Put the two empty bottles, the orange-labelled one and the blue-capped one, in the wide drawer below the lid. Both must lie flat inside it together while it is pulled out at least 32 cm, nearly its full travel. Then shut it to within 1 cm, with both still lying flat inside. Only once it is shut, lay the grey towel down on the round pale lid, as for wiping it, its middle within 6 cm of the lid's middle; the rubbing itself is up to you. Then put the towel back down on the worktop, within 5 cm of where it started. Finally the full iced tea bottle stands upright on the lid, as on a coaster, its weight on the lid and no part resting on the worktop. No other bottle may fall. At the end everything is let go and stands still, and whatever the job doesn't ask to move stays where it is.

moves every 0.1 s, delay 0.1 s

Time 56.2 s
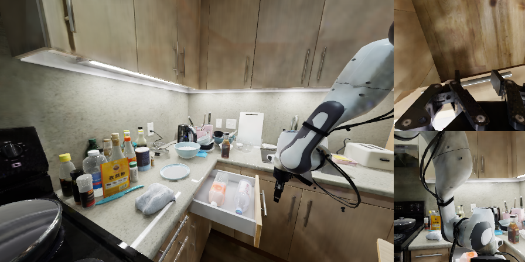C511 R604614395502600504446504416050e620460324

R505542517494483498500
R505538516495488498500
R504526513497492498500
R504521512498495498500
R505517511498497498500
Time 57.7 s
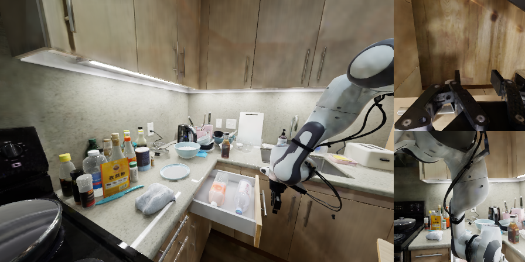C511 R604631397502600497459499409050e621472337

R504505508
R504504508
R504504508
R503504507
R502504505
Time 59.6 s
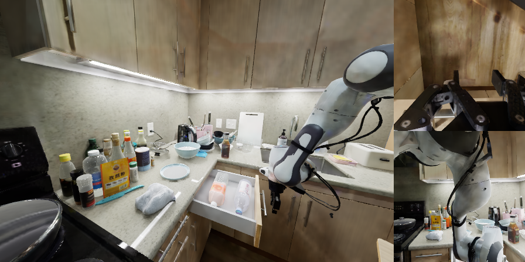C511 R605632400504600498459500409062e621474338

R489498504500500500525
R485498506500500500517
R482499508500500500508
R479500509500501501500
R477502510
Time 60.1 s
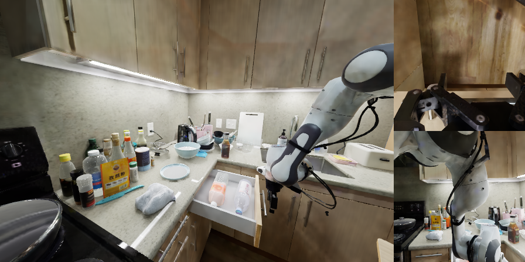C511 R599631402503600501460502408087e619474338

R472504512499501503500
R467506514499501505500
R457506518501501507500
R450506522501501509500
R446506524502501511500
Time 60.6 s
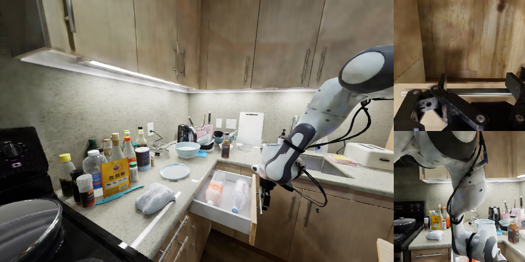C511 R591631406500600502460502409087e618476339

R443507525503500512500
R443507525503500512500
R443507525503500513500
R444507525503501513500
R444507525504501513500
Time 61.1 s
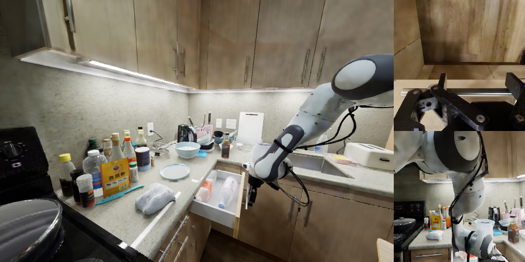C511 R574631413490599506460502409087e616481342

R445507525504500513500
R445507525504500513500
R445507526503500513500
R445506526503500514500
R445506527504500514500
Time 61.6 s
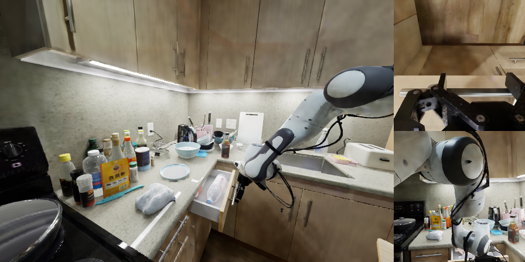C511 R556632421478597512459502409087e614489346

R445506527504500514500
R445506527504500513500
R446506527504500513500
R446505528504500513500
R446505528504500513500
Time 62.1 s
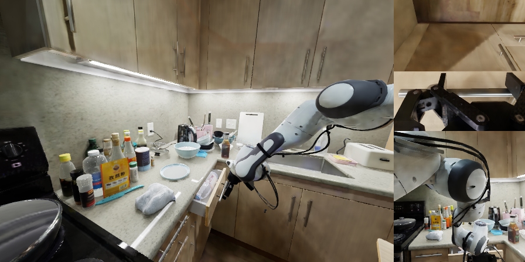C511 R540632428467593516460501409087e612499349

R447505528504500513500
R450505526504501512500
R458505523504501510500
R464505521503501509500
R469504518503501507500
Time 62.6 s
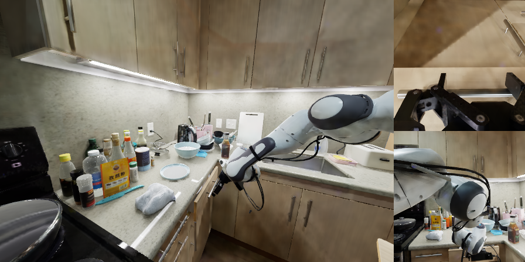C511 R527633433459589519460501408087e610507351

R474503517502501507500
R477502515502501506500
R481502514502501505500
R483502513502501505500
R484501512501501505500
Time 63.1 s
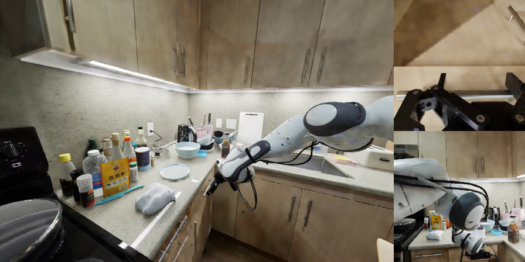C511 R521634436455587521460501409087e608512352

R484501512501501505500
R485501511501501504500
R487501510501501504500
R490501509500501503500
R492500508
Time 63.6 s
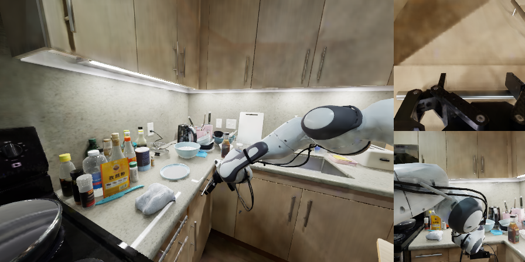C511 R518634438454586522459501409087e607515352

R494500507
R495500506
R495500506
R495500505
R496500504
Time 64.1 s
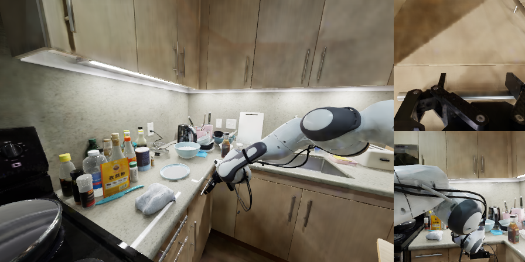C511 R517634439453585522459500409087e606516351

R498500503
R499499501
hold
hold
hold
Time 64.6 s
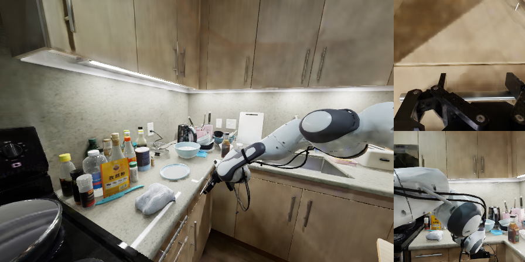C511 R517634439452585522459500409087e606516352

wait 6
R503498497
R506499494
R515499488
R523498482
R534499474
R545500467
R551499461
R553496457500498497500
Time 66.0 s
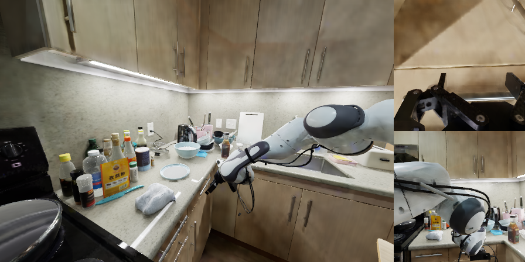C511 R522633435451584522457499410087e611511352

R544482454500498496500
R535469453499499495500
R523451452499499494500
R515438451498501493500
R512430451497503492500
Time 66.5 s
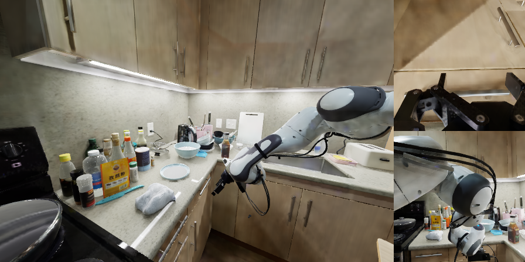C511 R527622425451585521459499409087e615496348

R512428451496504490500
R509431451495504489500
R507434452495505489500
R499441454495505489500
R493447456496505489500
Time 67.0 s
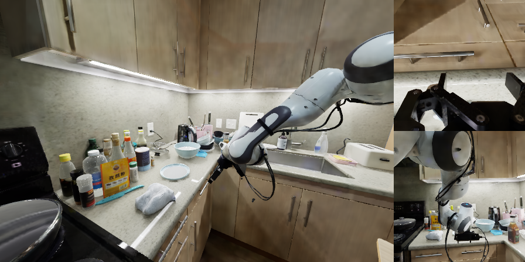C511 R519594412457588519456498410087e610472334

R484454458496505489500
R477459462497506490500
R479468468497506491500
R481474476498505492500
R488482484498505492500
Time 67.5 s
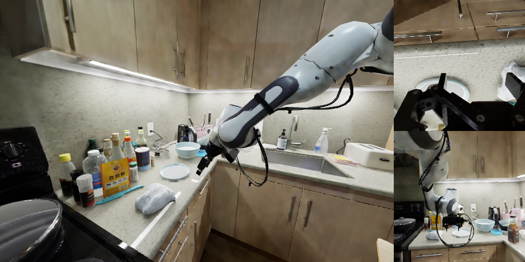C511 R502576396464592516454498411087e601460320

R488488488499505493500
R486492489499504493500
R493497494500503493500
R490499494500503493500
R488501494501504493500
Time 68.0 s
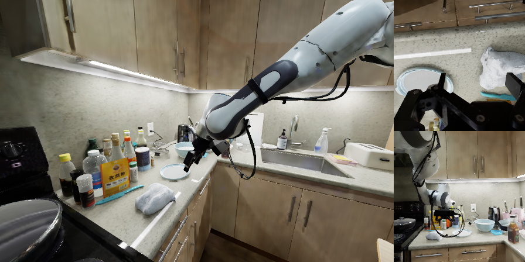C511 R491569388467593514452496413087e595459314

R482502492501504493500
R477503490501503493500
R475504491500503493500
R474506493500503493500
R476507497501504493500
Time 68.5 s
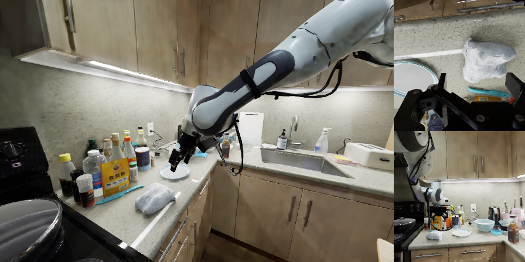C511 R478564378471595513450496413087e590460312

R479509501501504494500
R484510504502503494500
R494512510502503494500
R499513512502503494500
R501513513502503495500
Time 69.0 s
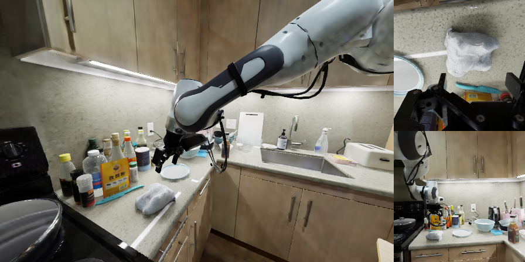C511 R467562373473596511449496414087e584464311

R501513513503503495500
R502513512503503495500
R503513512503503495500
R506513513503502495500
R506513513503502495500
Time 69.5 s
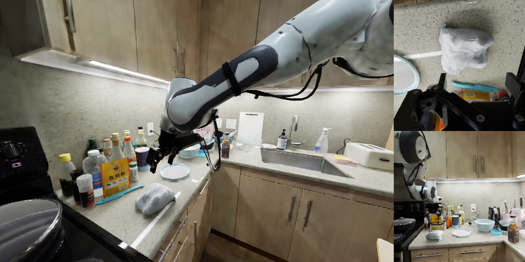C511 R463562371474596511449495414087e582465311

R506513513503503495500
R506513513503503495500
R508513514503503495500
R510514516503502495500
R512514517504502495500
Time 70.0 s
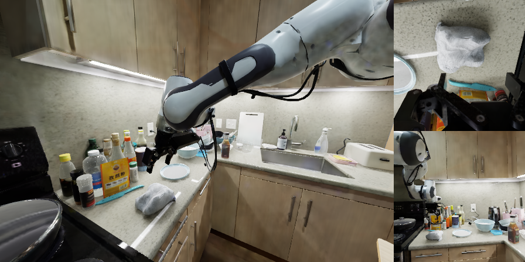C511 R461561370474596510448495414087e580466311

R513515517504502495500
R513515517504502495500
R513515516503502495500
R511513514502502496500
R506508509502501498500
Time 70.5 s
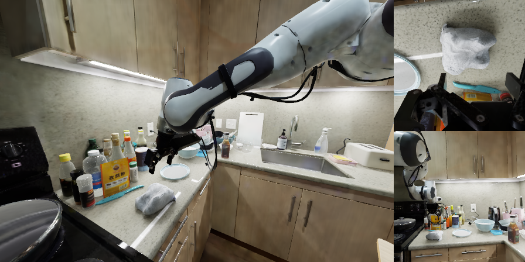C511 R464564373477597513447499415087e580467312

R503503504
hold
R499498499
R499498499
hold
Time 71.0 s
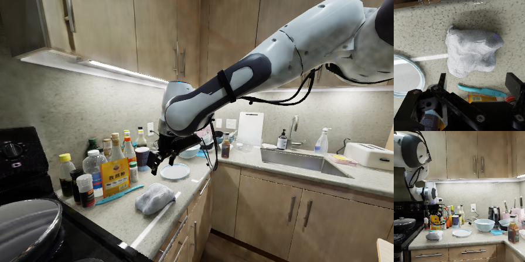C511 R464565374478597514447500415087e579468312

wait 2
R501500500500498500500
R500501500500496499500
R499504500501490498500
R497507500501485497500
R495510500502479496500
R493513501502475496500
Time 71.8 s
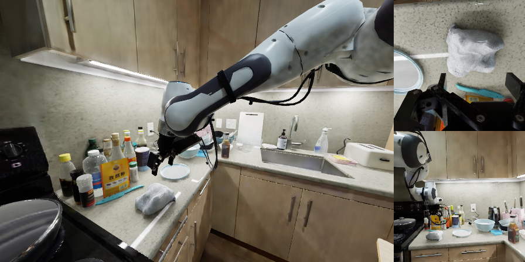C511 R464566374479597514459504409087e579469313

R491515501501472495500
R491516502501471495500
R491515503501471495500
R491515504501471496500
R491514504500470496500
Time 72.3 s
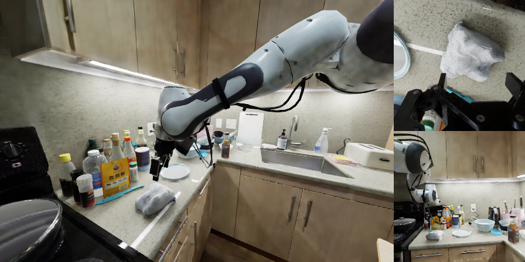C511 R462571374482598512488510401087e577473316

R491514504500470496500
R491514504500471496500
R490514504501471496500
R490514503501471496500
R490514503501471496500
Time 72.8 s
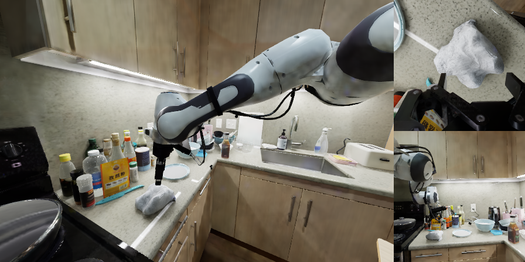C511 R460576375485598509527513405087e574480319

R490513503500471496500
R490513504500471496500
R490513504500471496500
R489514504500471496500
R489515503500471496500
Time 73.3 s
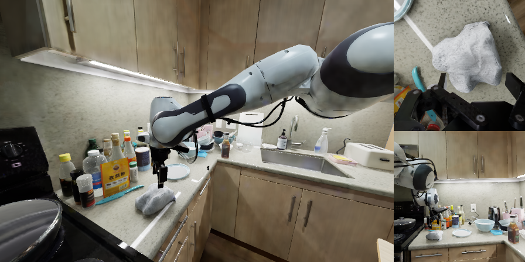C511 R458580376489599508556513418087e571486321

R488516503501472496500
R488519502500475497500
R489522502500479498500
R490524502499485499500
R492523503499490499500
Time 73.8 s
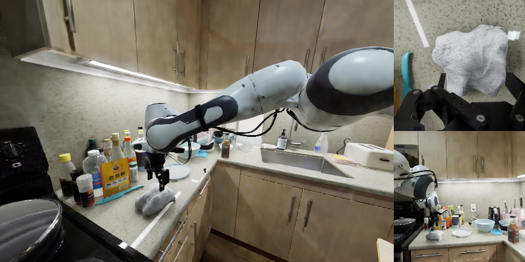C511 R455587376491599508577511437087e567494322

R494520503498494500500
R495517502498496500500
R496511502498497500500
R496509502499497501500
R496508502499497501500
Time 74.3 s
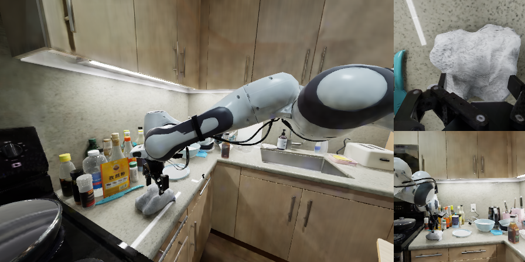C511 R454593377492599507579511440087e566499323

R497509502499497501500
R496511502
R496511502
R496508502
R495505502
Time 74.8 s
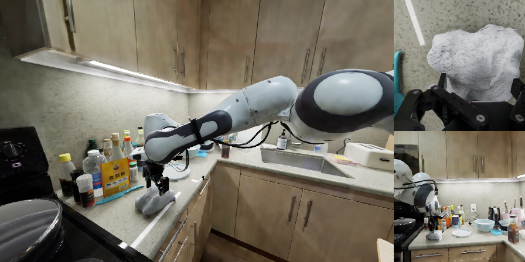C511 R455595376493600506579510440087e565501323

R495503503
R495502503
R496503503
R496503502
R496502501
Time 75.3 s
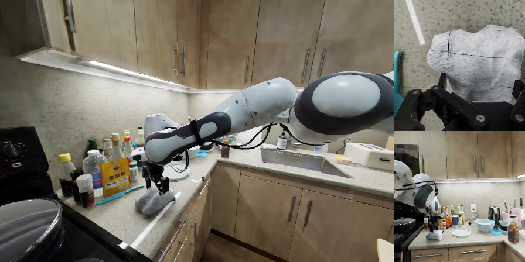C511 R454596377492599506580510441087e565502323

R497501500
R497500499
R498500499
R499499498
R499499498
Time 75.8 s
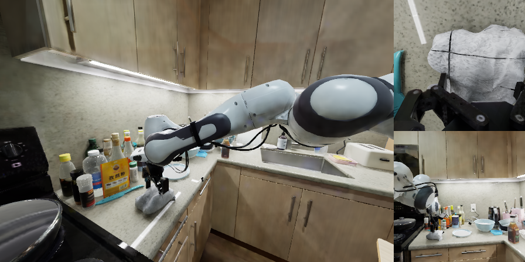C511 R454596378491599507581511442087e565502323

R500500498
R500500498
hold
hold
hold
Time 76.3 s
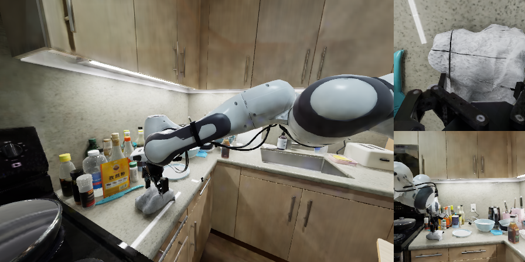C511 R453596377491599506581511442087e565502323

hold
hold
hold
hold
hold
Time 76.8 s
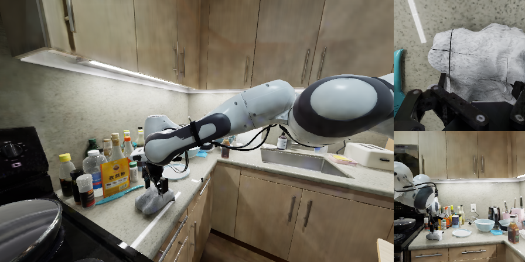C511 R453596377491599506580511442087e565502323

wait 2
R501500500500500499460
R501500500500500499460
R501500500500500499460
R502501500500500499460
R504505499499500499460
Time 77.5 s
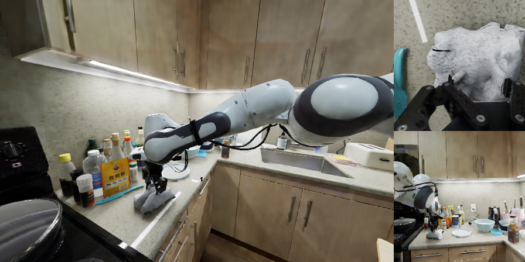C511 R452594377490599506580512442056e565502323

R505507498499500498460
R507509498499500498460
R507510498499500497460
R507510498499500497460
R507510498499500497460
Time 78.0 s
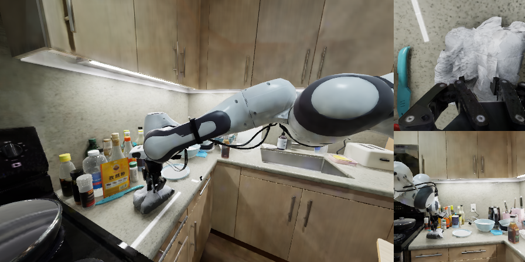C511 R452593377489599506580513441039e565502323

R507510498
R507510498
R507510498
R507510498
R507503498
R507497498
R507481499
R508466499499501498490
R508453503499505499490
R508443507499508500490
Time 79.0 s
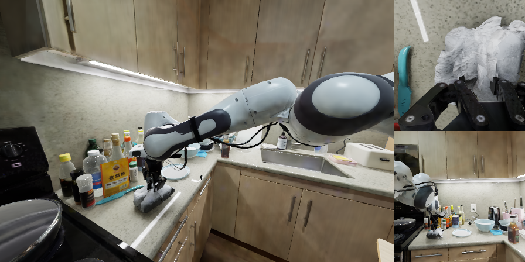C511 R452590378489599505580512441038e565500323

R510448513499514502490
R511457517499520504490
R512469521498524505490
R513479522498526506490
R512483524498528508490
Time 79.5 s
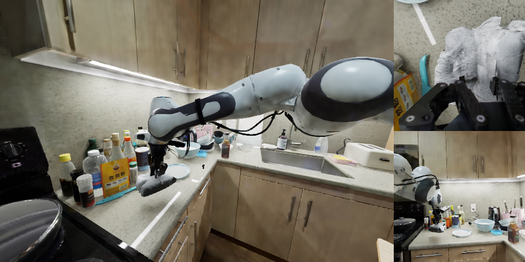C511 R454578384485599505565514425038e568495324

R511484525499529508490
R511482525499529508490
R511481524499529508490
R511480523499528508490
R512480523499528508490
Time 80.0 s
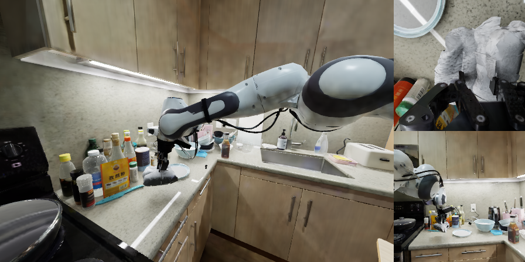C511 R456576395476597508534516407038e572493327

R512481525499528508490
R512482527499529508490
R513484530499529508490
R513486531499529508490
R513487533499528508490
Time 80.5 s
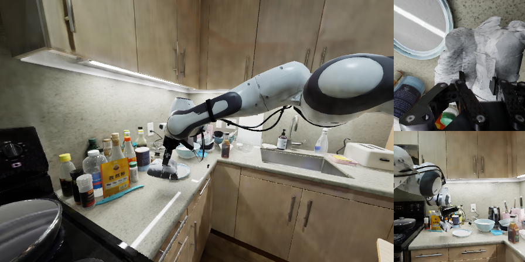C511 R459575406470594515499515401037e574491328

R512488535499528508490
R511489536499528509490
R510490537499528509490
R508491538498528510490
R506492539498528510490
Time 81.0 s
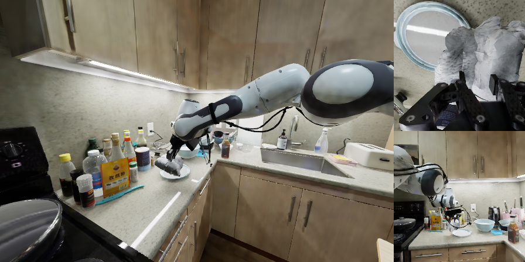C511 R466574421468592524462510408037e576493330

R503493540499528510490
R502493542499528510490
R499497538500526510490
R496501534500523509490
R494509525501518507490
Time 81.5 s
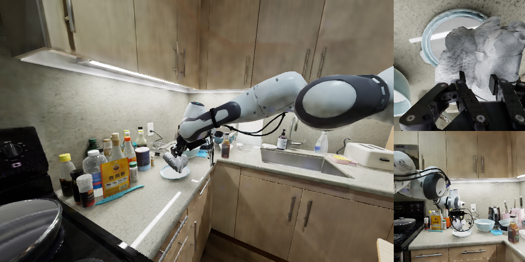C511 R471576434468590530436503423037e575498332

R492514518501513506490
R491510511502509504490
R491508506502505503490
R492505503502503502490
R492503502502503502490
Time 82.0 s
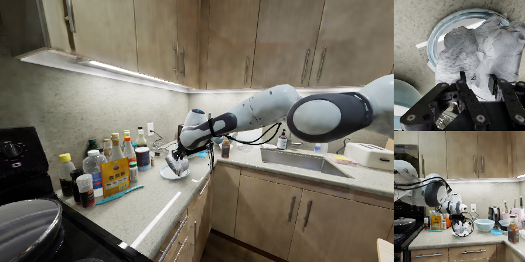C511 R471585437468589533429500430035e574505333

R493502502502502502490
R493500501503502502490
R494499501503502502490
R495499499502502501490
R496501498
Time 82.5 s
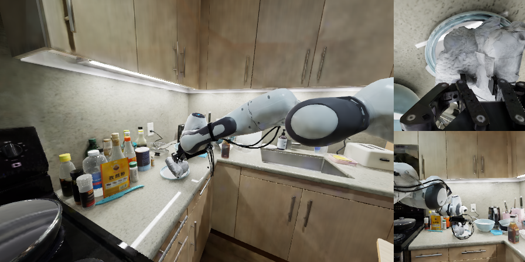C511 R471587437467588534428500430035e574506333

R497503497
R497502497
R497502497
R497501497
R497500497
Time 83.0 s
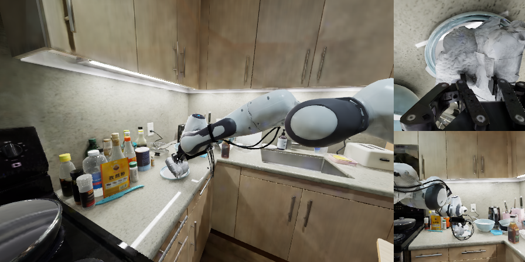C511 R471588438467588534428500430035e573506333

R497499497
R497499497
R497499497
R498499497
R499499498
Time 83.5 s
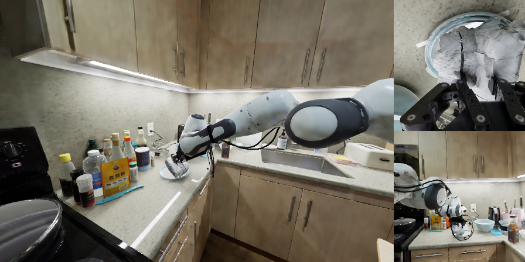C511 R470588437467588535427500431035e573507333

hold
R501498499
R502498499
R502498499
R502498499
R502498499
R502498500
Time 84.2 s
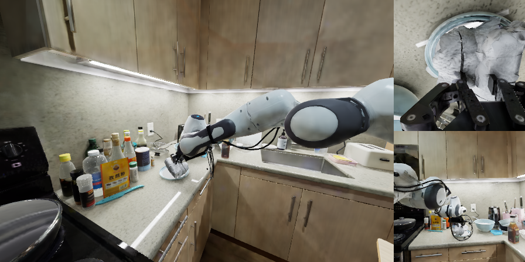C511 R470588437467588535427500431034e573506333

R501499500
hold
R501499501
R501499501
R501499501
R501499501
R501499501
R501499502
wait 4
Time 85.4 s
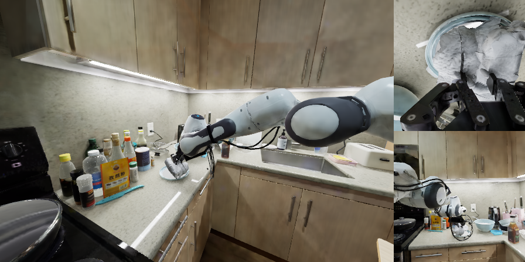C511 R471588437467588535427500431034e573506333

hold
hold
hold
R499500499500500500468
R499500499500500500468
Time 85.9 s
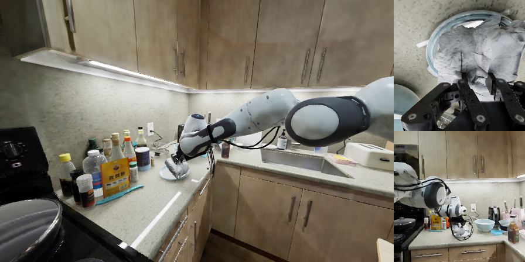C511 R471588437467588535427501431032e573506333

R499500499500500500468
hold
hold
hold
hold
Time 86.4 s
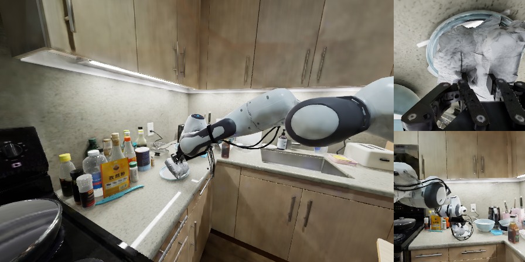C511 R470588437467588535427501431031e573506333

hold
hold
hold
hold
hold
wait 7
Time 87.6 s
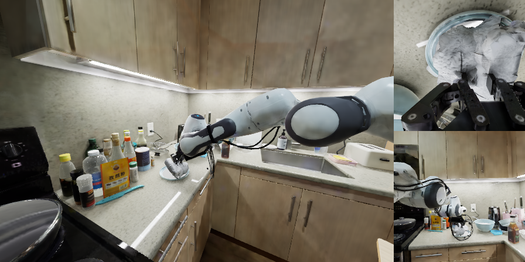C511 R470588437467588535427501431031e573506333

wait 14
R500500500500500500540
R500500500500500500540
R500500500500500500540
R500500500500500500540
R500500500500500500539
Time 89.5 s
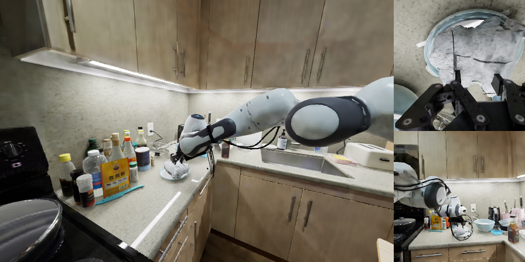C511 R470588437467588535427501431061e573506333

R500500500500500500530
R500500500500500500522
R500500500500500500513
hold
hold
